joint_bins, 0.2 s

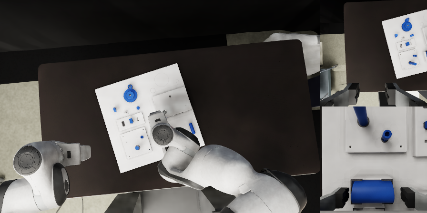R joints 7 27 21 -137 -30 161 -3, 406 13 41, 0 0 -100, 98 21 0, 76. L joints 1 -25 13 -151 8 127 56, 379 350 293, 1 2 -100, -3 -100 -2, 37. Camera 402 23 1285, 10 -1 -99, -10 -99 0

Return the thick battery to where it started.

128 128 128 128 128 128 128 255 128 130 128 129 128 129 127 119
